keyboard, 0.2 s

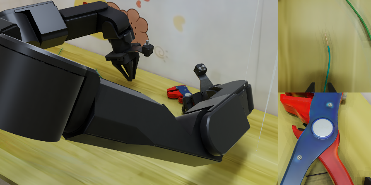R 170 719 953, -31 71 64, 90 -1 44, 83. L -26 670 1040, 25 95 -17, -55 -1 -83, 12. Camera 736, 0 57 82, 100 0 0

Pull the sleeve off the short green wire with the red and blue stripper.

R> r2
